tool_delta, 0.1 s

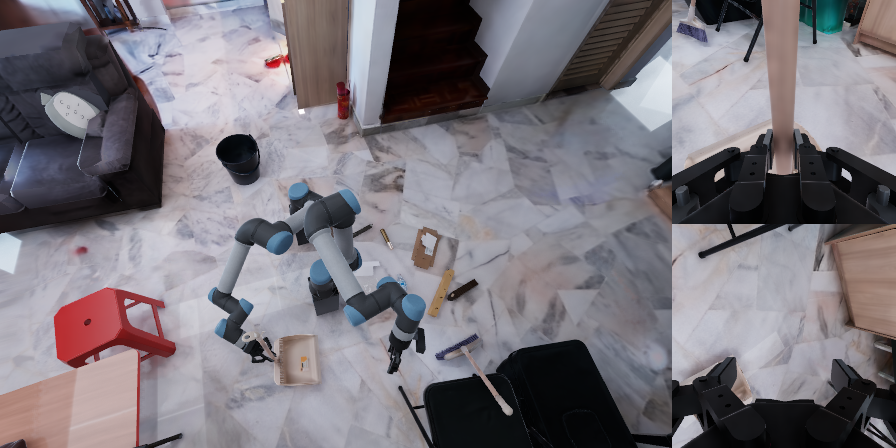R 201 1241 146, -18 86 -48, -19 -51 -84, 85. L -311 1621 209, 76 53 -38, -42 -4 -91, 17. Camera 1918, 0 86 51, 100 0 0

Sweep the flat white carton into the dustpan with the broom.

R574433499503514516501 L500500500500500500483
